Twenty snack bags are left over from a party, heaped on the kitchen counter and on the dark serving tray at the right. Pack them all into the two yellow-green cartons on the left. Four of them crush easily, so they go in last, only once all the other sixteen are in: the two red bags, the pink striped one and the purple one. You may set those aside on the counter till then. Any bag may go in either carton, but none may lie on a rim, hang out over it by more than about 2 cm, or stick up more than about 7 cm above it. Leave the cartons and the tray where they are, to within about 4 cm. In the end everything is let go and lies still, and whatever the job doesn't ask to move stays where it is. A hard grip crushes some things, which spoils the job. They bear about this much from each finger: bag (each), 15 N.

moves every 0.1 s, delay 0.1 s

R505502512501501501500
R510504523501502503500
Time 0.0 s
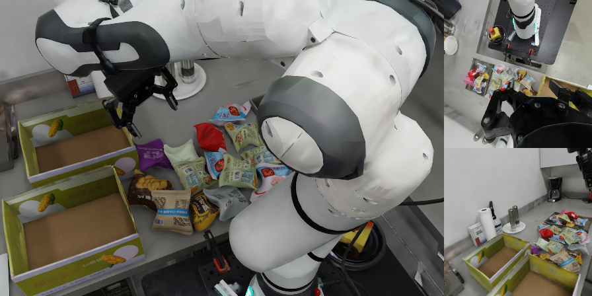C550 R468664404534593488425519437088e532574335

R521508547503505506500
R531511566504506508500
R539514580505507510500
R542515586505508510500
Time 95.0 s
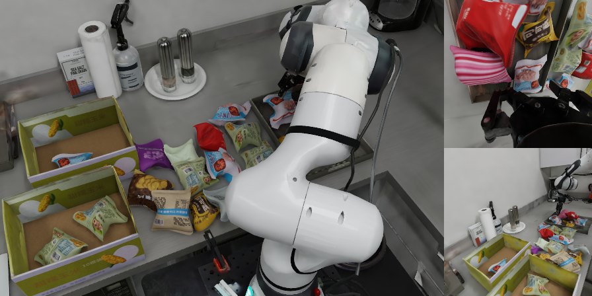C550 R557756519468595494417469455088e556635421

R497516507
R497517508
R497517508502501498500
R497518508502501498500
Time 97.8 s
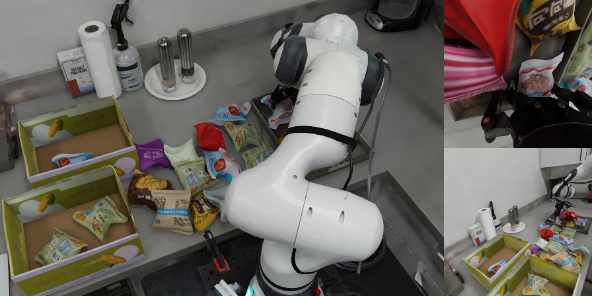C550 R552770521469595496416471455088e554645423

hold
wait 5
R500499499500500500493
R500499499500500500493
R500499499500499500495
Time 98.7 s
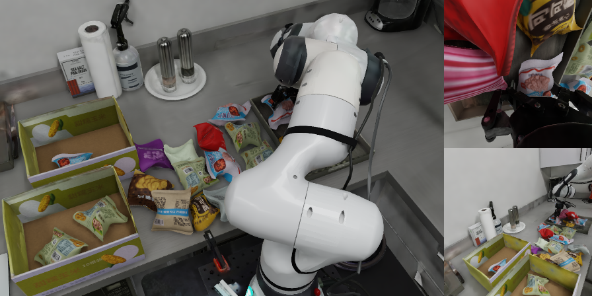C550 R553770521469595496416471455083e554645423

R501501497
R501502497
R500502497
R500501497
R500501498
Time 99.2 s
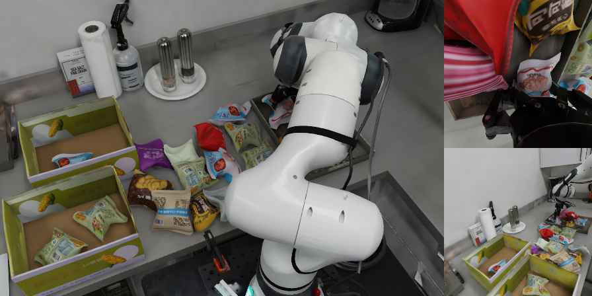C550 R553770521469595496416471455080e554645423

hold
hold
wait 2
R501499500500499499506
R501499500500499499506
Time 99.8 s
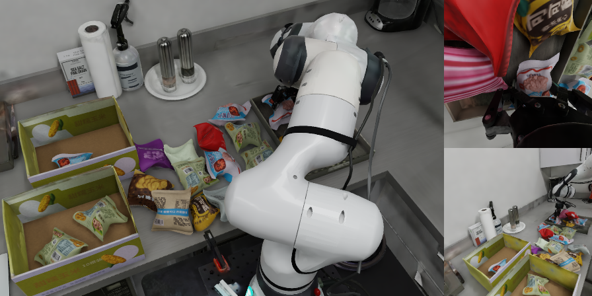C550 R553770521469595496416471455081e554645423

hold
hold
R499499501500500500493
R499499501500500500493
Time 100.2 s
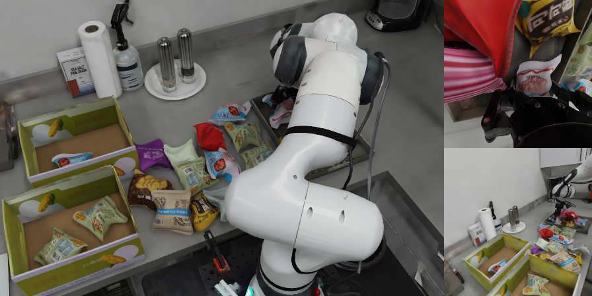C550 R553770520470595496416471454086e554645424

hold
hold
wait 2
R500499500500501500506
R500499500500501500506
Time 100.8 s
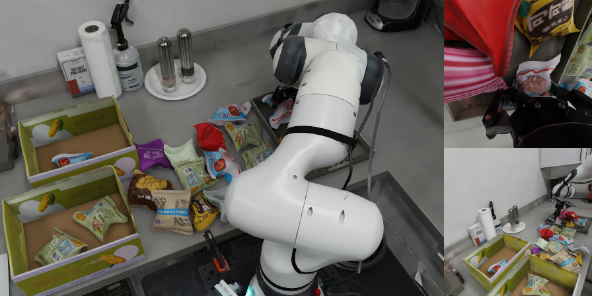C550 R553770521470595496416471454080e554645424

hold
hold
R500499500500501500493
R500499500500501500493
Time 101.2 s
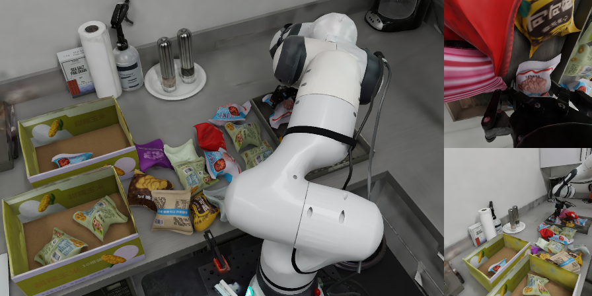C550 R553770521470595496416471454085e554645424

hold
hold
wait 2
R499500499499500501506
R499500499499500501506
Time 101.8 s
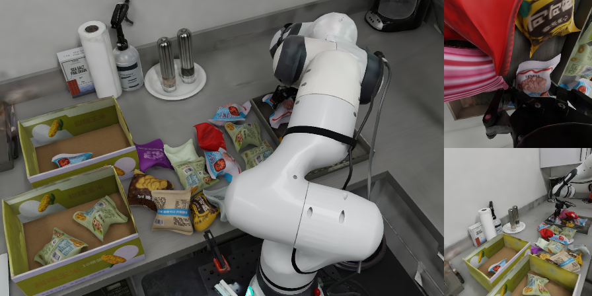C550 R553770521470595496416472454080e554645424

hold
hold
R499500500500500501493
R499500500500500501493
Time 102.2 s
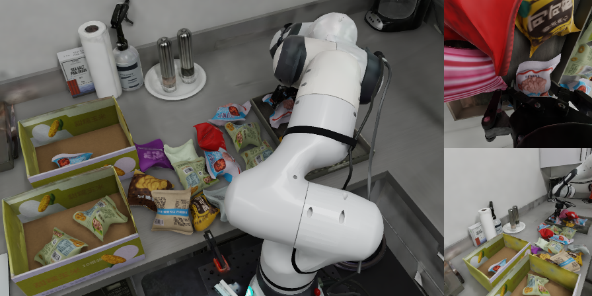C550 R553770521470595496416471454084e554645424

R499500500500500501495
hold
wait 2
R499500499500500501505
R499500499500500501505
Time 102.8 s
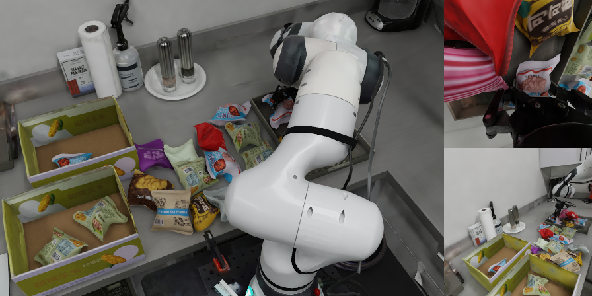C550 R553770521470595496416471454079e554645423

hold
hold
R500500500500500500494
R500500500500500500494
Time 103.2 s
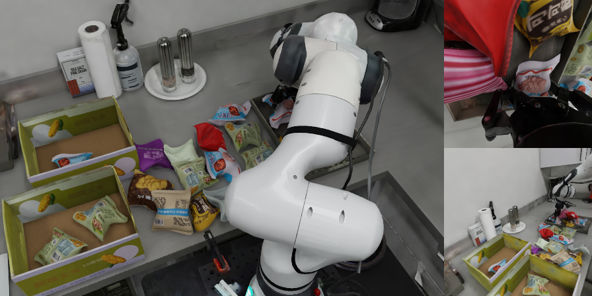C550 R553770521470595496416471455083e554645423

hold
hold
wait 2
R500500501500500500506
R500500501500500500506
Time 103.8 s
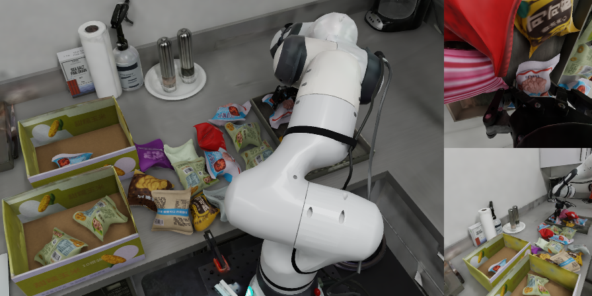C550 R553770521469595496416471455078e554645423

hold
hold
R500500500500500500493
R500500500500500500493
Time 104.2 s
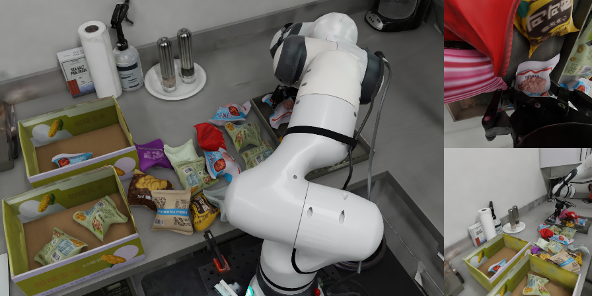C550 R553770521469595496416471455082e554645423

hold
hold
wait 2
R500501500500500500506
R500500500500500500506
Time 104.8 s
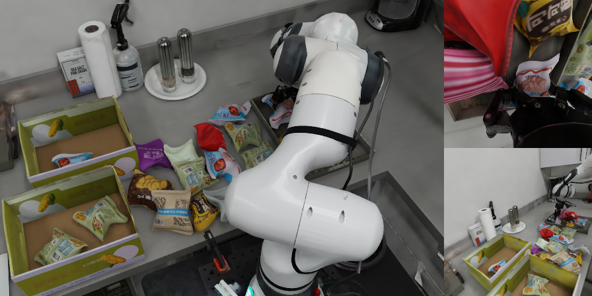C550 R553770521469595496416471455077e554644423

hold
hold
R501501500500500500494
R501501500500500500494
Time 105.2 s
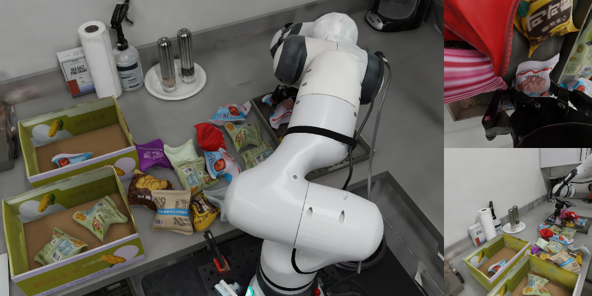C550 R553770521469595496416471455082e554644423

R501501500500500500495
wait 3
R500499500
R500498500
R500493500
R500489500
R500477500
R500464500
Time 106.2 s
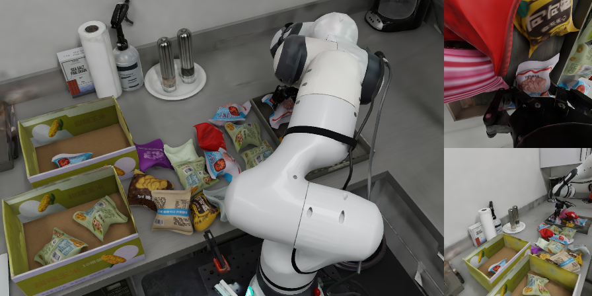C550 R553769521469595496416471455076e554644423

R500455499
R500450497
R500461494
R499474492
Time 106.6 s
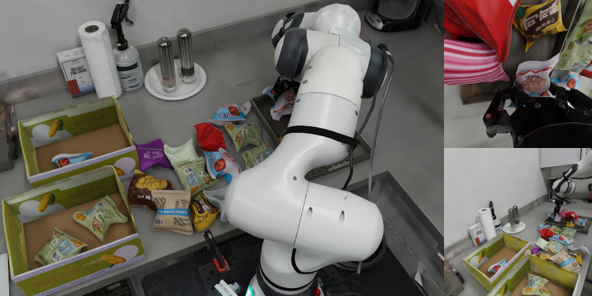C550 R553760523469595497416471454076e554639423

R499486492
R498492492
R498494494
R499493496
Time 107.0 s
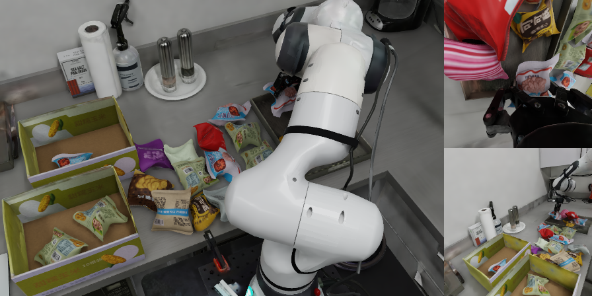C550 R553757522469595496416471454076e554636422

R500492497
R500493499
R500495499
hold
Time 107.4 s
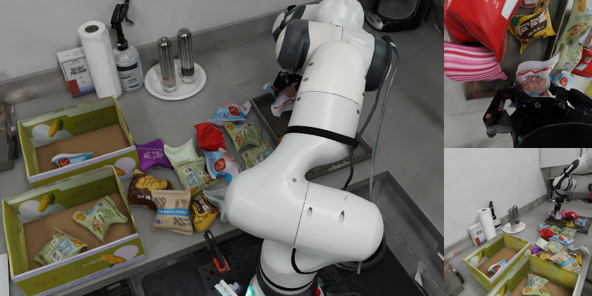C550 R553755521469595496416470455076e554634421

hold
R500503501
R500503502
R500502503
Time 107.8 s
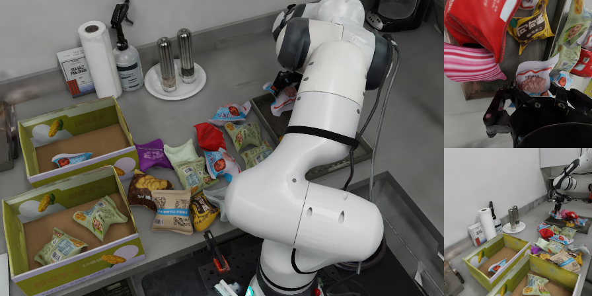C550 R553754520469595495416470455076e554633421

R501502503
R501502504
R500502503
R500502503
R500502502
R500502502
R500502502
R500502502
R500502502
R500501502
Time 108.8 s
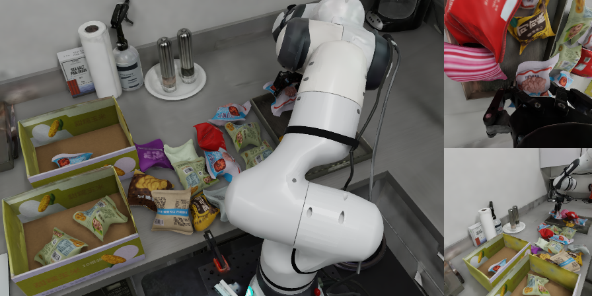C550 R553755520469595496416471455076e554633421

R500501502
hold
hold
hold
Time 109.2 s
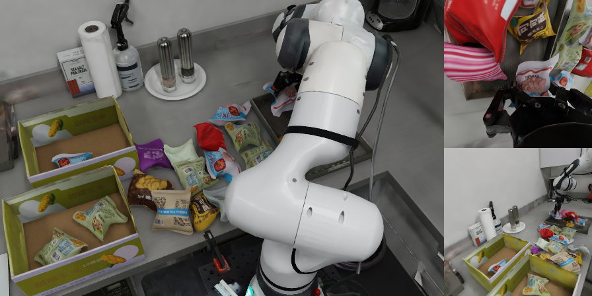C550 R553755521469595496416471455076e554633421

hold
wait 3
R495488498
R490477496
R467469488499503499500
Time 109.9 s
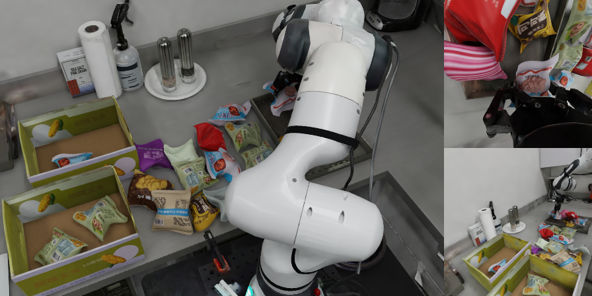C550 R552755521469595496416471455076e554633421

R446465479498507499500
R425467468498512498500
R413472460497516497500
R411476453497518496500
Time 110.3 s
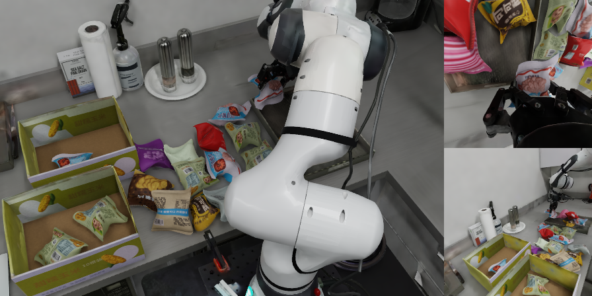C550 R536748521467594499413469461076e549625420

R414478450497519496500
R418478449497519496500
R421478450497520496500
R422477452497520496500
